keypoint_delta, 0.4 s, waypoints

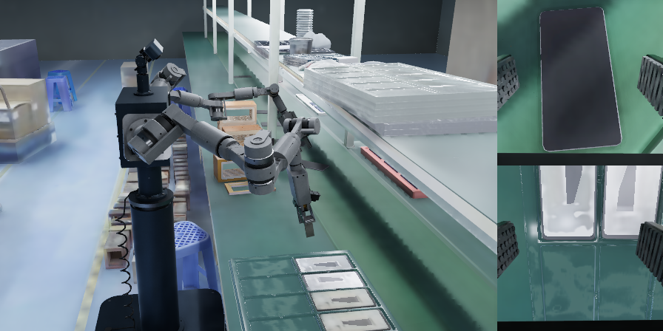R 173 688 1333, 19 98 2, 14 0 -99, 79. L 275 755 2292, 48 79 -37, -62 0 -79, 80. Camera 829, 0 34 94, 100 0 0

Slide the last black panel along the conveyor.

R500500500500500504501500495 L505504497495502499498503508
